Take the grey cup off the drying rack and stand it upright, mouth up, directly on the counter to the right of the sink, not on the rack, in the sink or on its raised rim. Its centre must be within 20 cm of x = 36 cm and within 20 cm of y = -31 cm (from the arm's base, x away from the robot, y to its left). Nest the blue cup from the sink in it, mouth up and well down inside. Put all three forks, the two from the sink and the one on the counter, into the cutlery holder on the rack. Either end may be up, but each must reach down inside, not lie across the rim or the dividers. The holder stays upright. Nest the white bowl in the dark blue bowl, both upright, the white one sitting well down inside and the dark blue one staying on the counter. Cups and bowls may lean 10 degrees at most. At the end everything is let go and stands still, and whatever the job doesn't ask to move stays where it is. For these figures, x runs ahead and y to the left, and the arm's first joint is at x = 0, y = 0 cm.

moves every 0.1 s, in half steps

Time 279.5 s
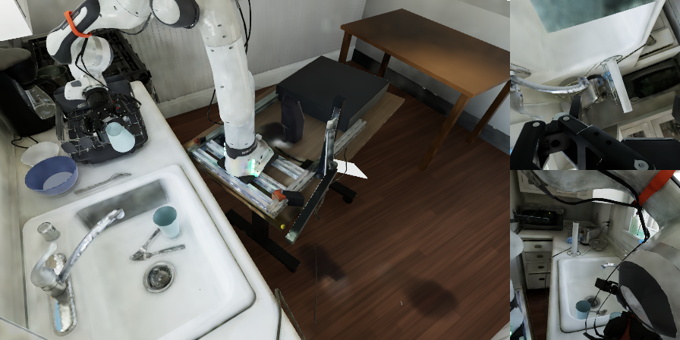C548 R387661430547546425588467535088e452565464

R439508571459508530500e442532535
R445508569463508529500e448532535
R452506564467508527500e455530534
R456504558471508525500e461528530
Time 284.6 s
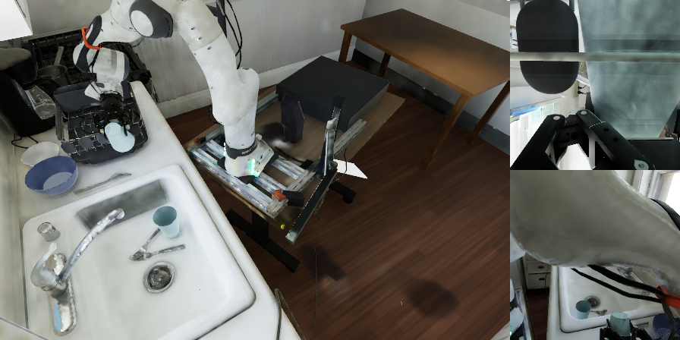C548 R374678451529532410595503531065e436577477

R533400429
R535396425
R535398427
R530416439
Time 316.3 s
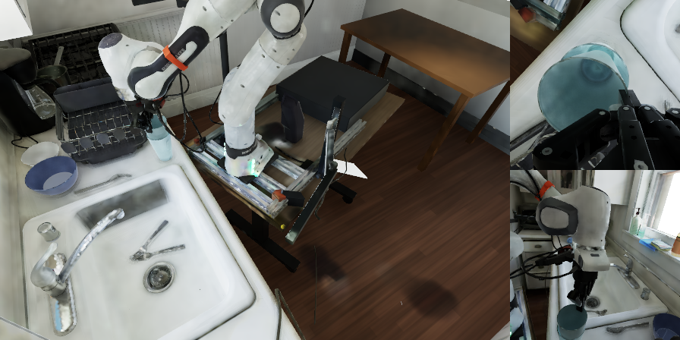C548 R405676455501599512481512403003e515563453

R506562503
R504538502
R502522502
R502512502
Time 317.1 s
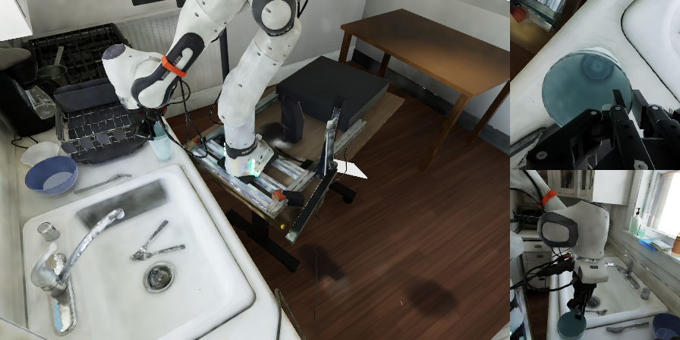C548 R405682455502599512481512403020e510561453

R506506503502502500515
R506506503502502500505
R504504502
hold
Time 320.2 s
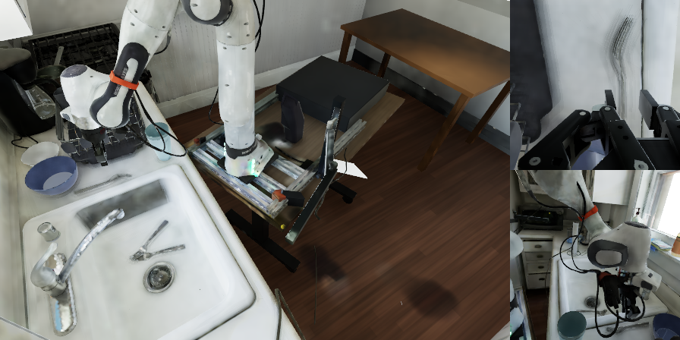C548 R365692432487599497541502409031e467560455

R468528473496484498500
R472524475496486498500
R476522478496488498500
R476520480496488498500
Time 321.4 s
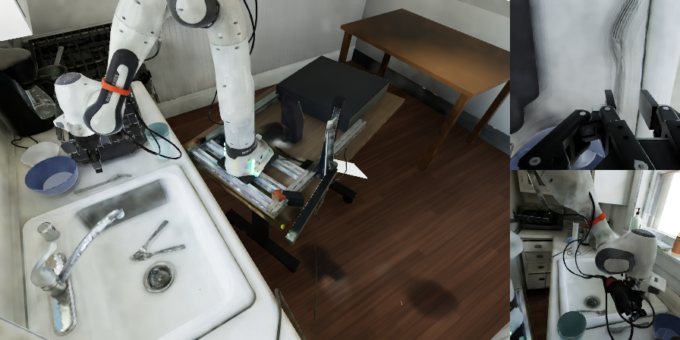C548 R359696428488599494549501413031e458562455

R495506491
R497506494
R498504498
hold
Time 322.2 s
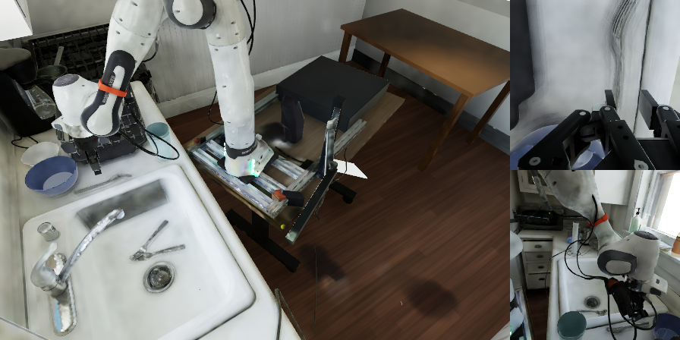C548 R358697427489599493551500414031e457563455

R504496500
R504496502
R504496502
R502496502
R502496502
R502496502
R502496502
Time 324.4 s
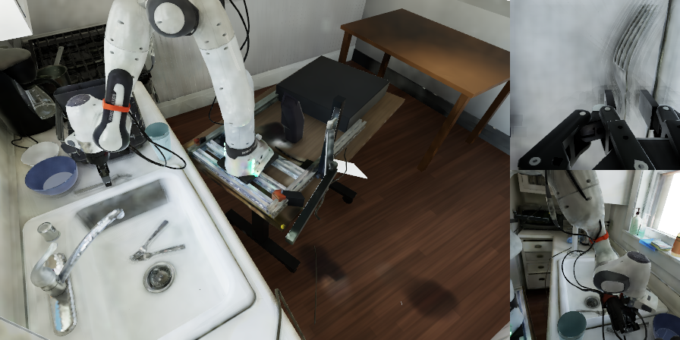C548 R361714428491599493551498414031e445569454

R483514492
R483514492
R484514495
R484514495502502504470
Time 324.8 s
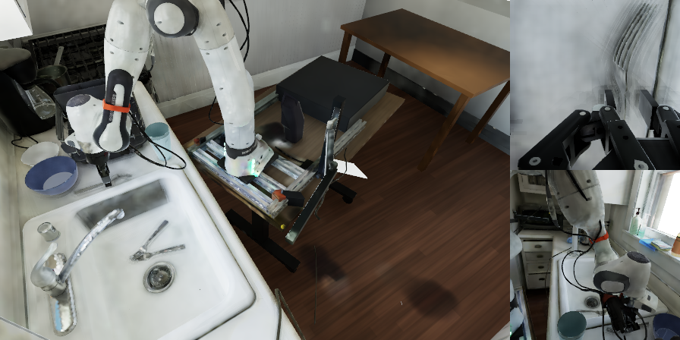C548 R361715427491599493551498414029e445569454

R484514495502502504470
R485514493502502504473
R487512493500502504484
R488510495500502502494
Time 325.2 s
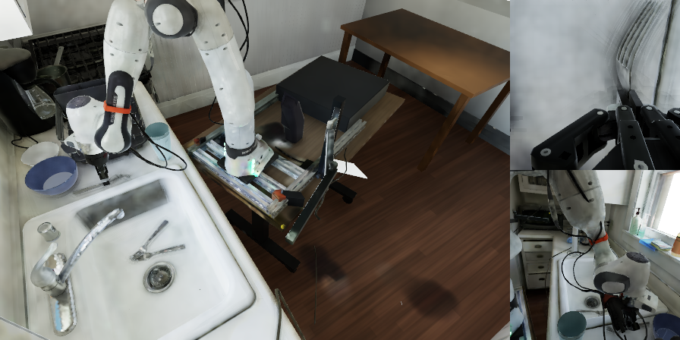C548 R360715427489599493550500414006e444569454

R494510497500500500495
R498510500500500500495
R502510500
R504510500
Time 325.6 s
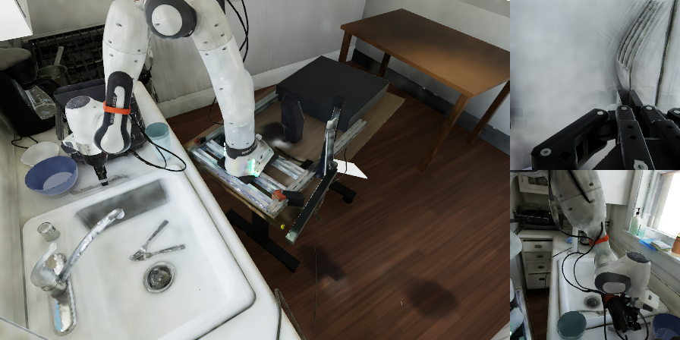C548 R359715427488599493550500414006e444569454

R504510500
R506510501
R524480502
R544450504
R552414523510492497495
R556378542520482496495
R552346563531472495495
R545370558526478496495
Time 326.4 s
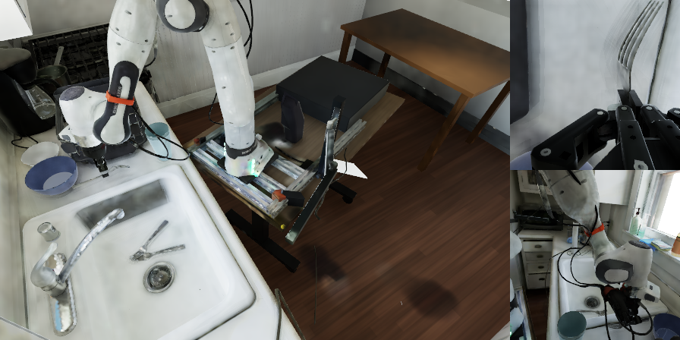C548 R362703431490599501557506418006e454565454

R542370568530476497495
R539376574533472495495
R534370584539466494495
R518368586541462494495
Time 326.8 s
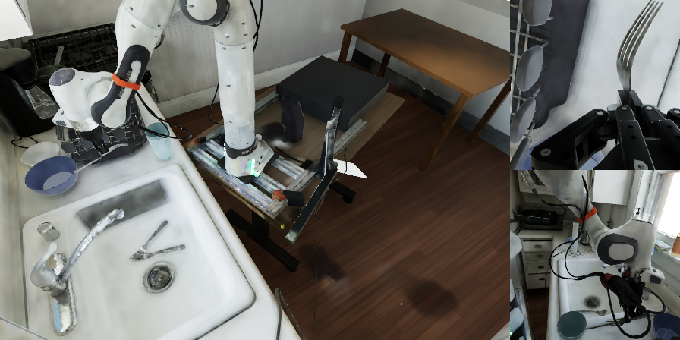C548 R364688440490598516567519428006e466560455

R504370587543460494495
R486382585543460490495
R474394586544462486495
R462410581542464482495
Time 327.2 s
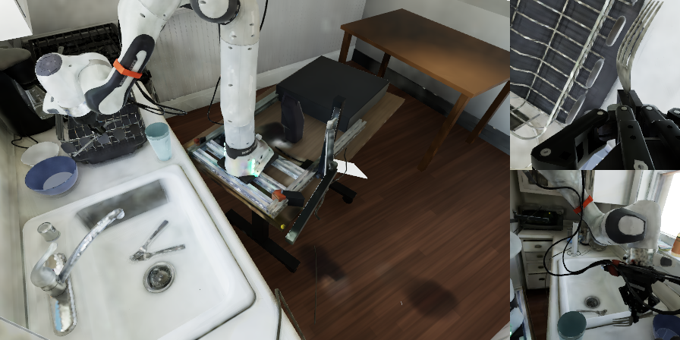C548 R361674450488594533578530445006e472559456

R452422578540468482495
R458442560530474483495
R450454558530476483495
R444458557530474481495
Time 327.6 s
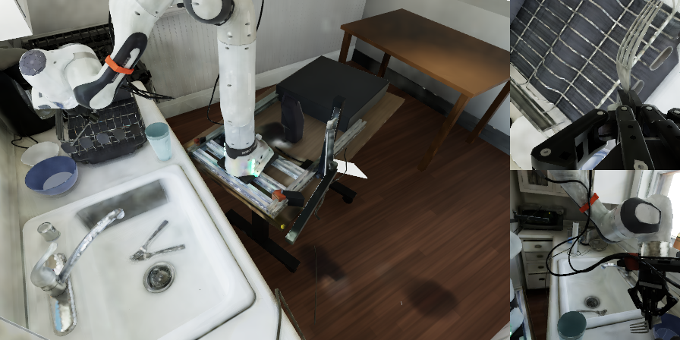C548 R353665461487586549587534463006e468560456

R449462551528478483495
R443462555528478481495
R440460559530476481495
R445460555528478483495
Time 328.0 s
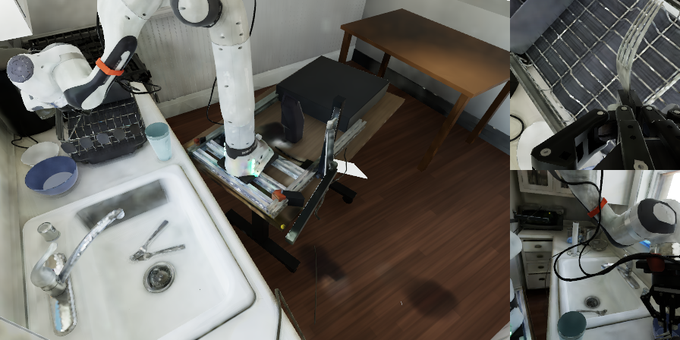C548 R345662467486580559591533477006e461562455

R444460561528478483495
R443460567530478481495
R448460565528478483495
R447462569528478483495
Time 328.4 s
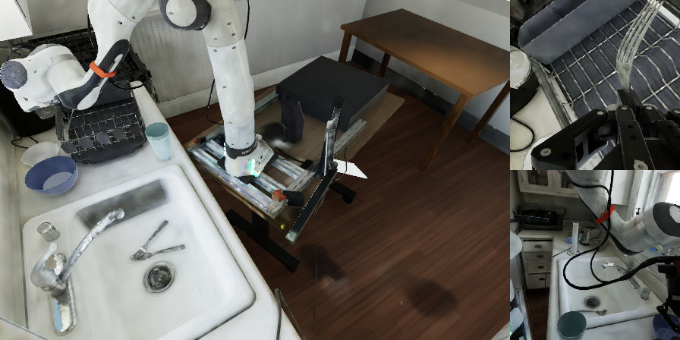C548 R335658476483571568595531492006e454564456

R447462573528478483495
R451462572528480483495
R451462576528480485495
R450464580526480484495
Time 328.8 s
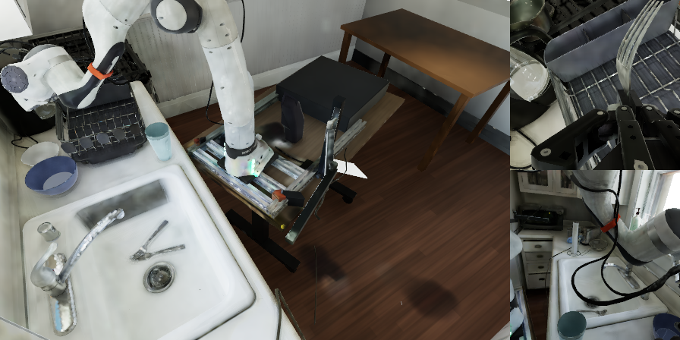C548 R326655487478561576596525508006e448567457

R452464578523480486495
R466470559517484488495
R471474551513486489495
R476476544511486491495
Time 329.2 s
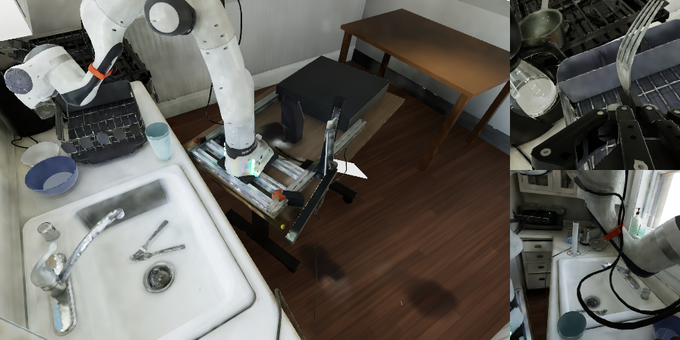C548 R320653496474554580596520517006e445569458

R478476540511486491495
R480476538509488493495
R485478535507490493495
R487478531505492492495
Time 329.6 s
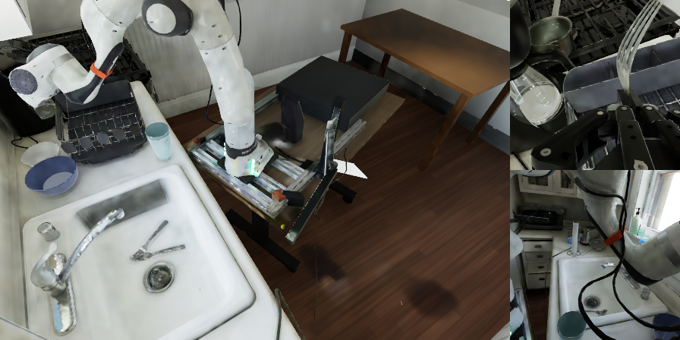C548 R317652501471550582596518523006e444569459

R489478527505494494495
R492478525505494494495
R492478523505494494495
R492480523505494494495
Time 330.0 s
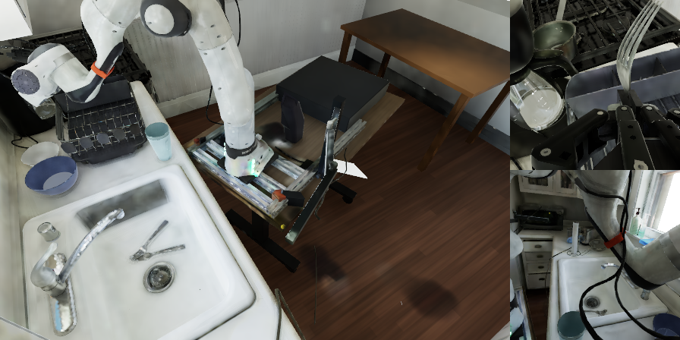C548 R315652503470548582595516526006e443570459

R494480520503494494495
R496482516501496494495
R499482512
R501480510
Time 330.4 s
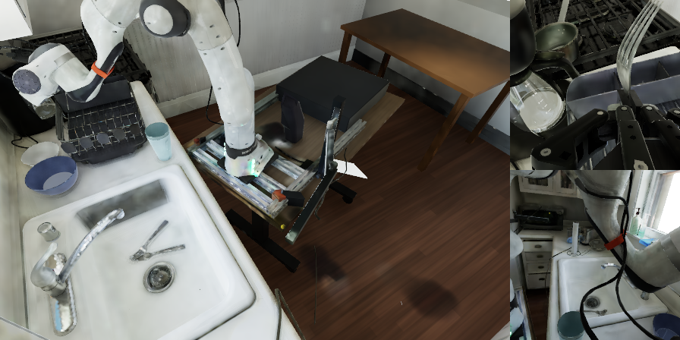C548 R314652504469547583595515527006e442570460

R501480508
R503482508
R503484506
R506488503
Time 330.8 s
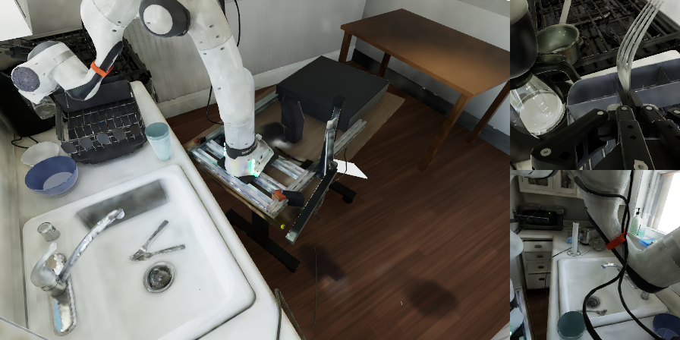C548 R314650506469547583595514528006e442570460

R508492497
R509496495
R509500493
R510502497
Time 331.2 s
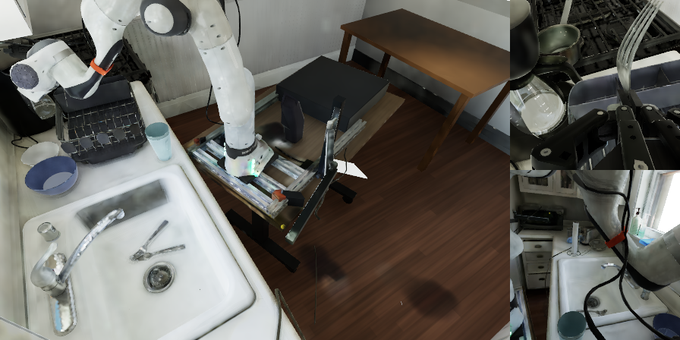C548 R314649505469548582595514528006e443570460

R510504499
R508504501
R508504501
R506502501
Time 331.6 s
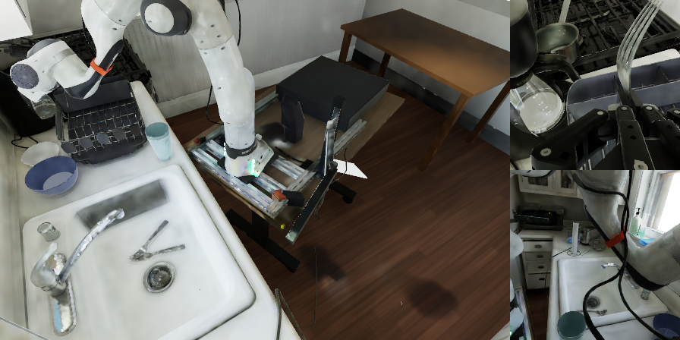C548 R314650505469548582595513528006e443570460

R504500500
hold
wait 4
R485494527508494497495
R471490551517486494495
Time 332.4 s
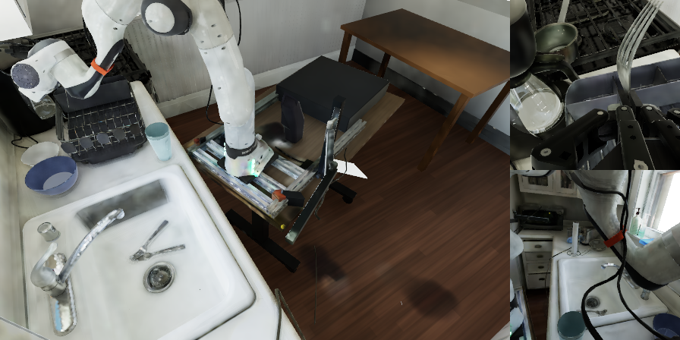C548 R315649506469548582595512529006e444569461

R464488561519484492495
R451488574523480492495
R440488579525476490495
R437492566523478490495
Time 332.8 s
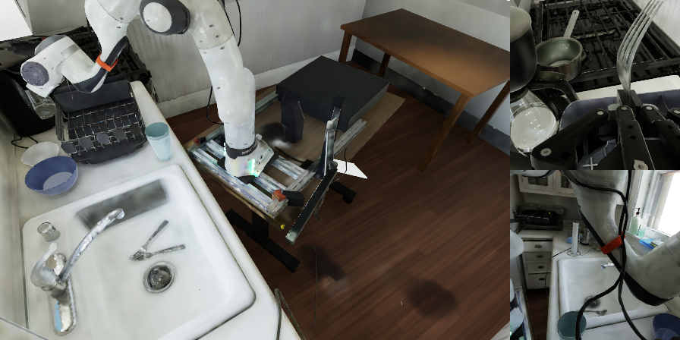C548 R312647515465542584593506536006e443570462

R431490570525476488495
R425488573525474488495
R427490565523476490495
R427490567523476490495
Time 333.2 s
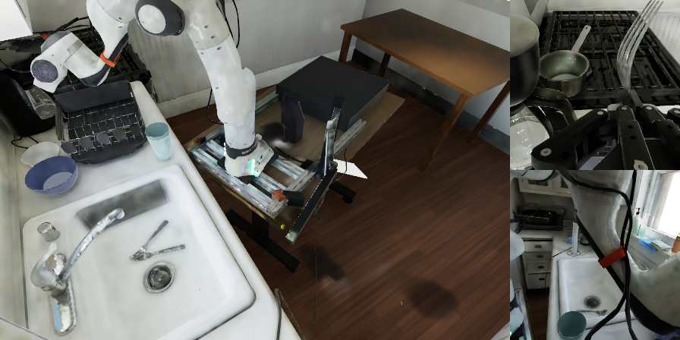C548 R307645525459536584589497545006e441571465

R427490567525476490495
R435492554521480492495
R442496541517484494495
R449500525513488495495
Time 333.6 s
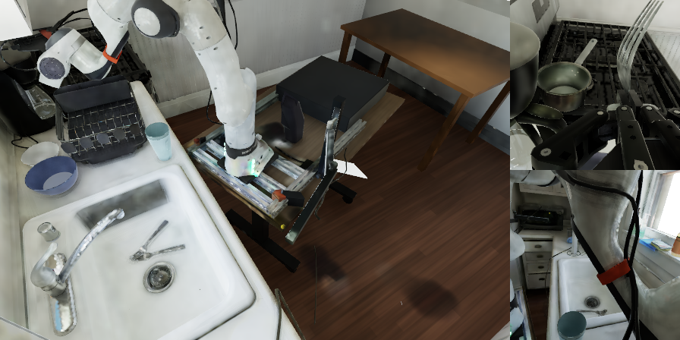C548 R302643535454530583585489551006e438574468

R454500516510488497495
R461530508508490499495
R465562507508492499495
R469582507506494501495
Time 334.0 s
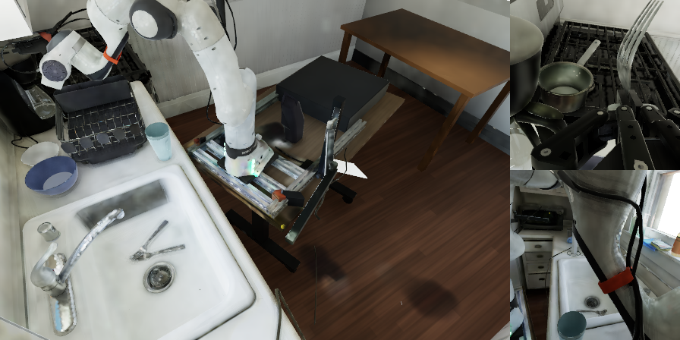C548 R300646536452529583583486553006e435576469

R469598505504494502495
R471602505504496504495
R471594505504496504495
R471592505504496504495
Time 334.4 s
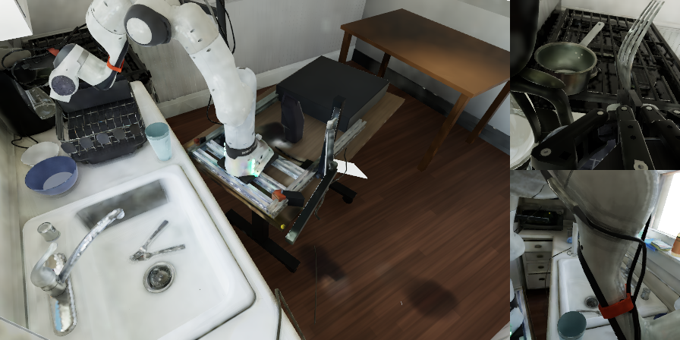C548 R300661536452530582583485554006e430580470

R469590505506496505495
R470574503505496507495
R470560503507498507495
R470536503507498507535
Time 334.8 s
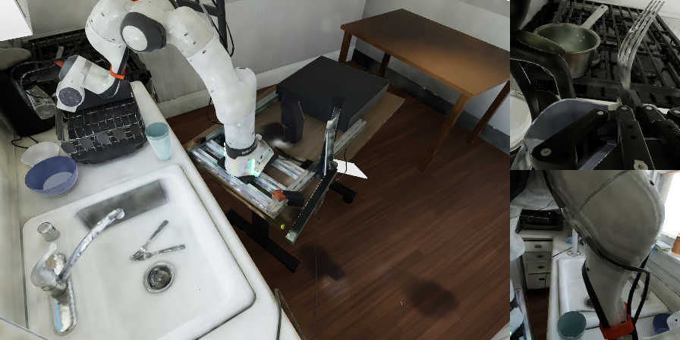C548 R300672536452531582583485554006e426585470

R470516501507498507535
R470502499507496507533
R472498499507496507522
R474498500507496507513
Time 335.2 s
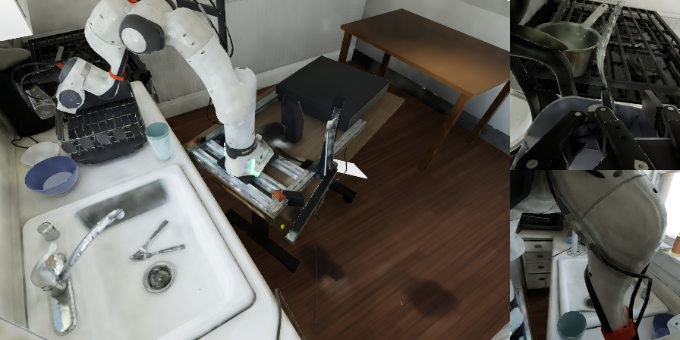C548 R299673537452530582583485554039e425586470

R476502500505496507500
R480504500506498505500
R486504501
R490504501
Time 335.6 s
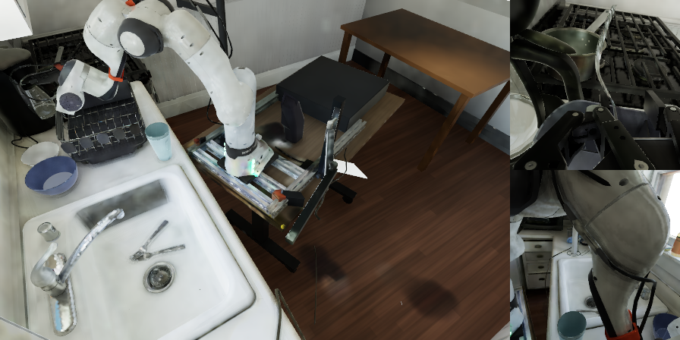C548 R297674536450527582582486555040e423588470

R496500500
hold
hold
R504498500
R518490476
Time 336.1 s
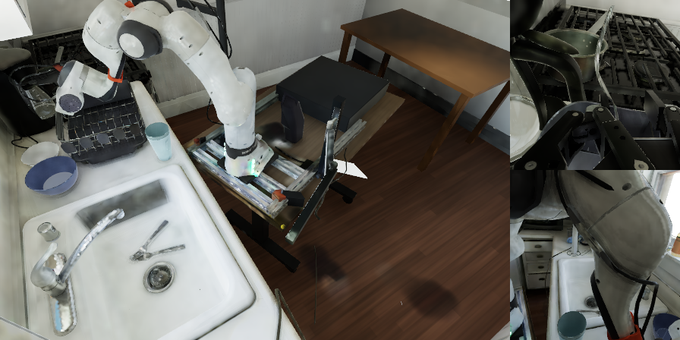C548 R296674537450527582583486555040e423588469

R533480451
R549472428
R550474434
R563468430490508503500
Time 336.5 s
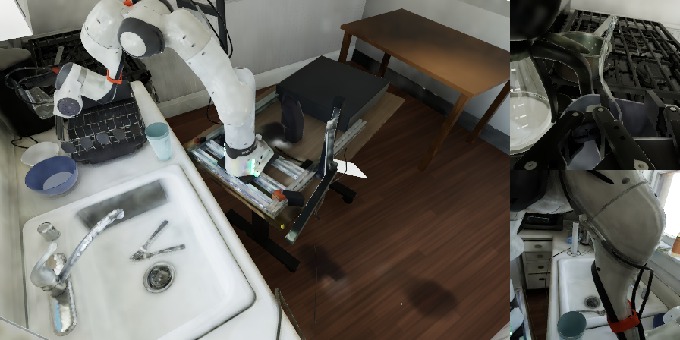C548 R297671529449525582582486555040e425586466

R569464430479518506500
R573462433475522508500
R573456425471524509500
R576456421471526509500
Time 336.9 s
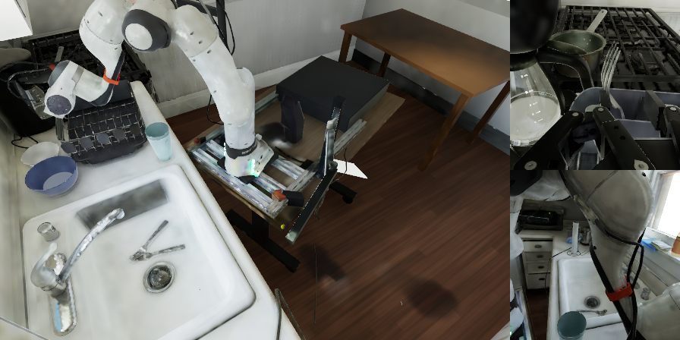C548 R302666519455531584587497549040e430580463

R573462429473524509500
R573462427471526509495
R573462425469526509495
R569466430471526509500
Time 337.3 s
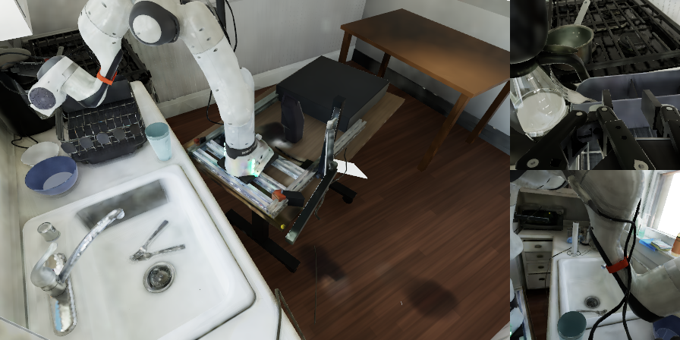C548 R307661510461538584592507539035e435575461

R569462426471526511500
R570464422469528511500
R565470432471524509500
R561474425469526511500
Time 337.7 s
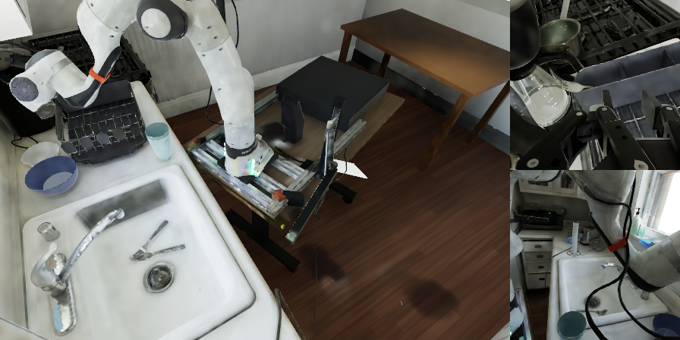C548 R314654499469548582595520524035e441571458

R558476421465528513500
R552484417460532514495
R544488414460534516495
R530494416460536518500
